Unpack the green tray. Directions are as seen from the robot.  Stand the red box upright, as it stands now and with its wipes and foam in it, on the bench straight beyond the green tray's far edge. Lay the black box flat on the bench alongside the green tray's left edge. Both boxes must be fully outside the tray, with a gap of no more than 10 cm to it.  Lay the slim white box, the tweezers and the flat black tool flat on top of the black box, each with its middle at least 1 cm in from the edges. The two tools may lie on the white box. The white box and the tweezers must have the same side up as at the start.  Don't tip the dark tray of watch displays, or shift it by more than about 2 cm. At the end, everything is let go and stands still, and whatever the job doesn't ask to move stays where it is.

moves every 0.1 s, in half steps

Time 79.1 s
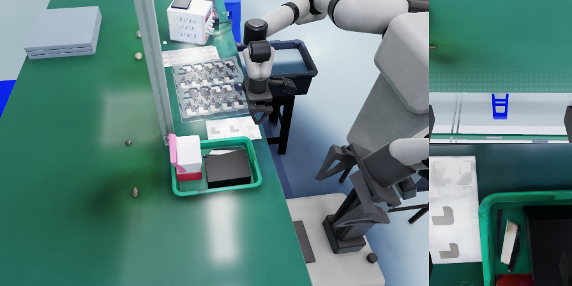C551 R529672414501600494511494401089e580616484 L547623313444582494511501401089e638617282

R498502499498502499500 L501512493
R497502497497506497500 L501526487
R493506496495512493500e492478501 L501560469503498497500
R488508495494518489500e487472499 L501586456
R476508500495526488500 L503610442505496497500
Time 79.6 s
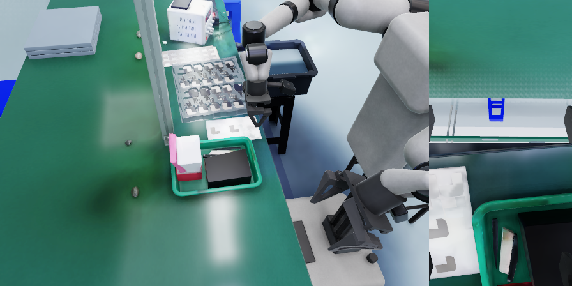C551 R529673413506599491502490400089e579614484 L546636304445583493513501401089e641624285

R471510496492530485500 L503620439505496497500
R477516490489534482494e487496494 L500622439505494497493e505598549
R479516487487536481493e487492494 L495620445506494500493e484610561
R471510491489536482493 L478608476511490499493
R470512492489536482500 L469602505515484495500
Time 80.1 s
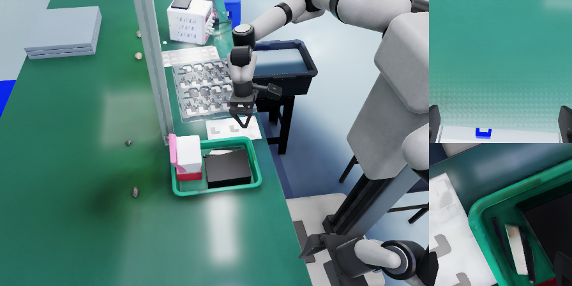C551 R523677412517596479471485406080e577613482 L544669293450586495520506402080e641643295

R472514486487534481500 L468574531526470483500
R478518486489534480500e489508491 L473548540535458475500e485458453
R478520486487536478495e489504491 L475534553533458468495
R471512488487536481495 L475536568535458466495
R471512488489536482494 L468522583535458469494
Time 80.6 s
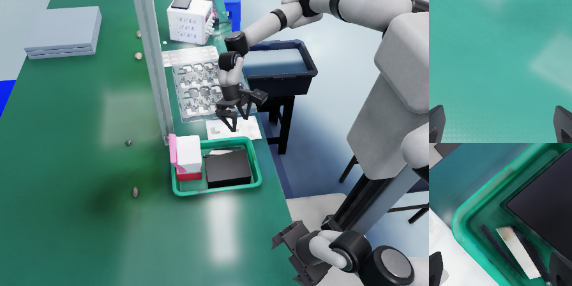C551 R518681410525590464441484421074e575616480 L536681307471595509559525423074e635638288

R474514488487536481500 L459510589535458472500
R476516487486536480495 L459504599536460473500
R478520489487536481500 L457504595535458472500
R476520487487536481500 L456500597535458472495e430500495
R475518489489536480500 L452498598535456475495e431516512
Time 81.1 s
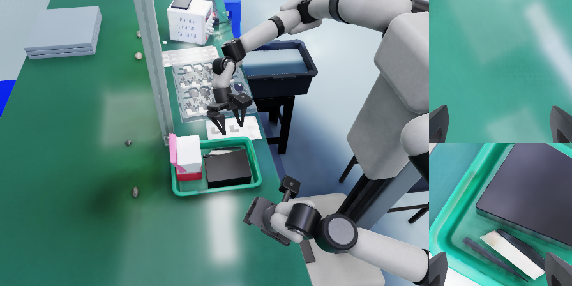C551 R512684407526581447418489443068e575621478 L527686332490594533589523462068e619638285

R475518489489534480495 L448500593535454475495
R478516489489532482495 L446500599537456476500
R481514491491528486500 L453502594537460476500e447544549
R482512493492524488500 L459500589534462479500e452532543
R484510494494518489500 L464498569526468483500
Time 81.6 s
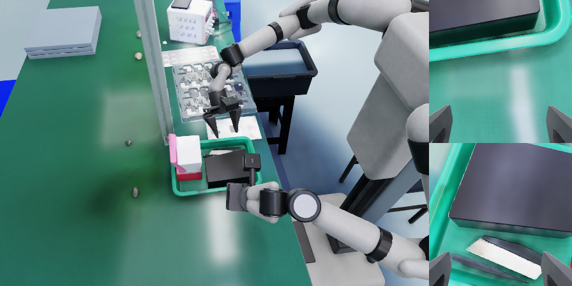C551 R508687405523574437407497463063e575624477 L518688353492584554600509500065e607647294

R487510497494516492500 L472498560523476486500
R490506496495512493500 L482498542516486490500
R494506498497508495500 L491500529511492494500
R496504499 L494498516504496498500
R496504499 L498498509e495494496
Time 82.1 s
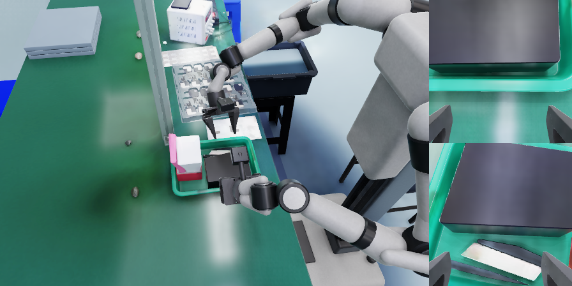C551 R507688405521571433405500469063e575626476 L513688361491578562599500514065e603652301

R496504499 L500498506e497494495
R497502500
R499502502
hold
hold
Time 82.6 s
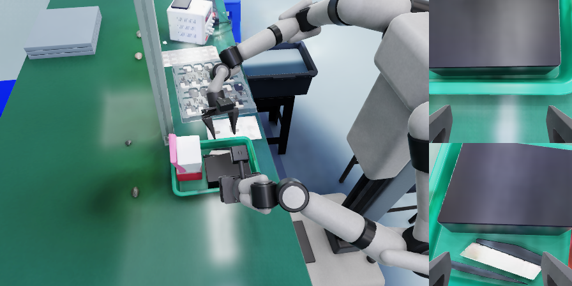C551 R506688405521571433405500470063e575626476 L513687362491577563599501514065e603651300

hold
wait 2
R500508494 L499506504
R499514492 L496514510
R499532483 L491532519
R498546475 L488540526
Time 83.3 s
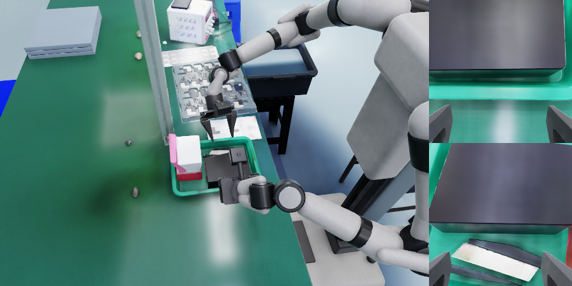C551 R504692404520571433404500472063e574629474 L513693364492578562599499514065e602652302

R502548470 L488540529
R506544468 L488536526
R504532477 L490526521
R506522481 L493518518
R507514482 L493508515
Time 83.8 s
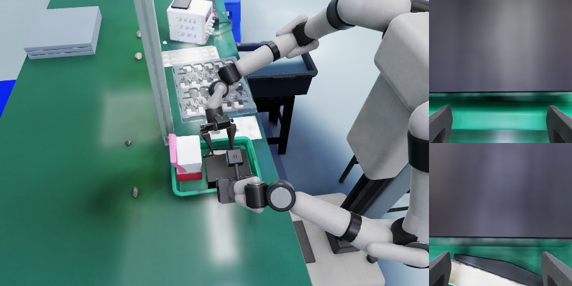C551 R504700399520571432404500472063e573635469 L512701369492578563599499514065e600654306

R509510484 L496506517
R510506482 L496500517
R511504481 L497500519
R511502481 L497498519
R515498476 L499496520
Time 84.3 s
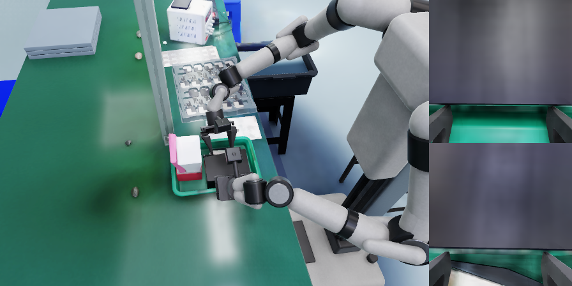C551 R504702397519572433404500473063e573635468 L511702371491578561599500515065e599655308

R517496478 L501492520
R518492479497494500500 L503488518
R518484479497494500500 L503480518
R517474480497494500500 L501472517
R517460480496494499500 L501456517
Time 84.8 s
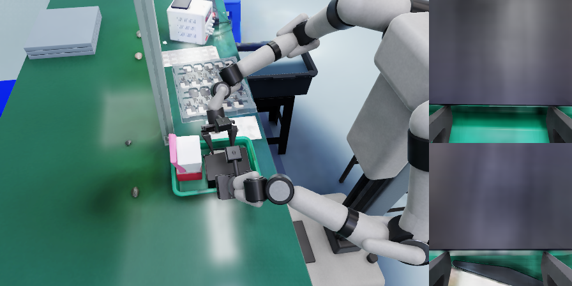C551 R505699397518573434403500474063e573634470 L511700371491579561599499516065e599655307

R516448479494494500500 L500442516506502502500
R513446479494494500500 L497438516505502504500
R510448479494494500500 L496440517505502504500
R511460478494494500500 L496454517505504504500
R513472479497492500500 L498466517505504504500
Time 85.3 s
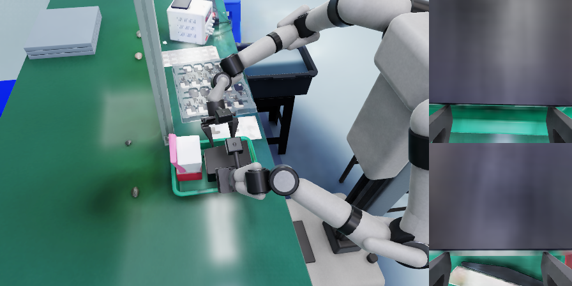C551 R505691397518573434403500474063e573630473 L511691371491579561599499516065e598653305

R514482478496492499500 L500476516506504502500
R516486479494494500500 L500480518506504502500
R514488478494494500500 L497482516505502504500
R514488478494494500500 L497482516505502504500
R514488478494494500500 L498482517505504504500
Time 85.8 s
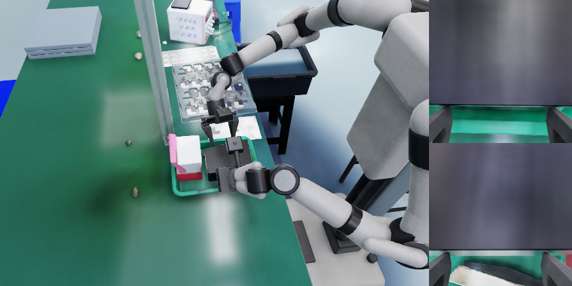C551 R505690397518573434404500474063e573629473 L512691371491579561599498516065e598653305

R513488476494494500500 L497482516505504504500
R514488478494494500500 L497482516505504504500
R513488479494494500500 L497482516505504504500
R513490479494494500500 L498482514505502504500
R511490478494494500500 L498484514505502504500
R511490478494494500500 L498484514505504504500
R513490479494494500500 L498484514505504504500
R513490479494494500500 L498484514505504504500
R513490479494494500500 L498484514505504504500
R511490478494494500500 L498484514505504504500
R513490479494494500500 L498484514505502504500
R513490479494494500500 L498484514505502504500
R513490479494494500500 L498484514505504504500
R511490478494494500500 L498486514505504504500
R512490471494494500500 L499486507505502504500
R513490464494494500500 L500486500505504504500
R516490445496496499500 L501486480504504501500
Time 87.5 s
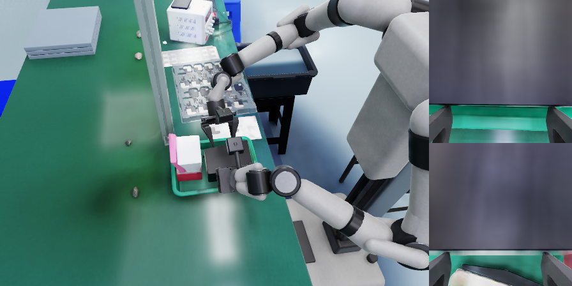C551 R505690396518573434403500474063e573630472 L511690370491578561599499516065e599652304

R519492429496494499500 L503488466
R520490406494494500500 L508490446
R521488396494494500500 L508490433
R523486385493494502500 L513492424
R523486382494494500500 L511494420
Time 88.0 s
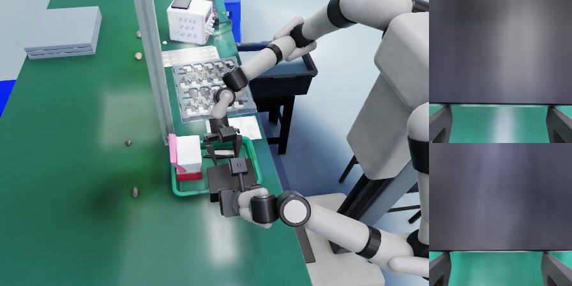C551 R507691377518573434403501475063e569635465 L513689351491578562599499515065e605650297

R521486381494494500500 L514496420e528474461
R521484381493494502500 L513498418e526468461
R522494386493494502500 L512508423
R524504393493494499500 L512518428503504503500
R522524423494494498500 L511538460
